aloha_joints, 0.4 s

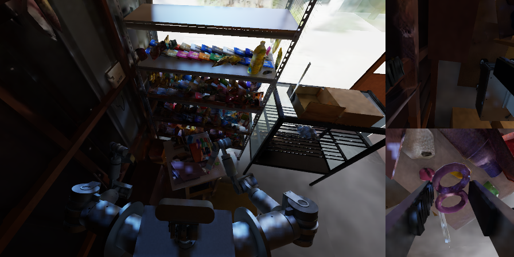R joints 141 -93 -101 -67 0 121 -40, 467 -152 85, 0 0 -100, 92 -40 0, 36. L joints 56 73 -86 -107 -13 141 -21, 419 535 117, 3 1 -100, -1 -100 -1, 96. Camera -101 -24 1290, 62 3 -79, 5 -100 0
[0.971, 1.271, -1.503, -1.876, -0.231, 2.462, -0.358, 1.00, 2.455, -1.623, -1.755, -1.172, -0.002, 2.108, -0.706, 0.38]

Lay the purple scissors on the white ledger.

[0.971, 1.271, -1.503, -1.876, -0.231, 2.462, -0.358, 1.00, 2.469, -1.635, -1.756, -1.150, -0.006, 2.101, -0.699, 0.00]
